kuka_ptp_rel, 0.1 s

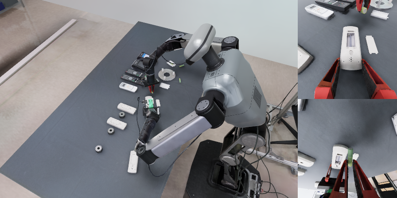R joints 24 156 -82 -6 -79 119, 404 -85 71, -17 16 -97, -70 -71 0, 9. L joints 1 144 -63 72 40 -38, 370 27 12, 37 -66 -65, -87 -49 0, 48. Camera 25 835 1167, 26 -59 -76, -91 -40 0

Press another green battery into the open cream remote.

R: PTP_REL {A1 -0.47, A2 1.19, A3 0.46, A4 -1.43, A5 1.32, A6 7.06}
R: GRIP(0.6)
L: GRIP(5.0)
